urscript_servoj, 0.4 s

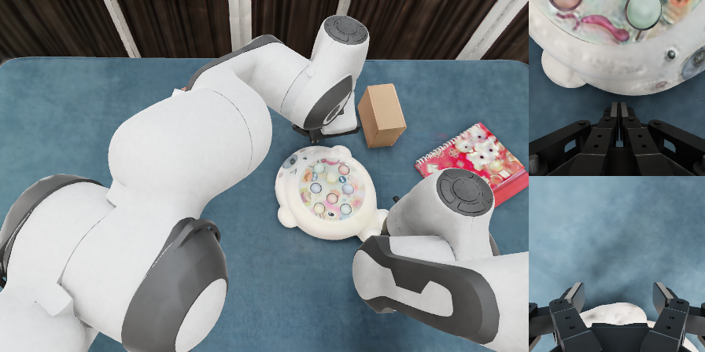R joints -12 8 11 -157 -6 164 104, 395 -255 42, 0 0 -100, -57 82 0, 66. L joints -20 55 -14 -74 14 126 85, 642 -118 32, -3 0 -100, -24 97 1, 1. Camera 228 -3 815, 37 0 -93, 4 -100 2
servoj([-0.2181, 0.1353, 0.1854, -2.7331, -0.1087, 2.8675, 1.8189]) # right
rq_move(57) # right
servoj([-0.3430, 0.9606, -0.2487, -1.2868, 0.2363, 2.1922, 1.4892]) # left
rq_move(251) # left

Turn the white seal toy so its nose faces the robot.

servoj([-0.2082, 0.2329, 0.1675, -2.6471, -0.1582, 2.8749, 1.8424]) # right
servoj([-0.3516, 0.9093, -0.2352, -1.3945, 0.2449, 2.2737, 1.4308]) # left
rq_move(255) # left
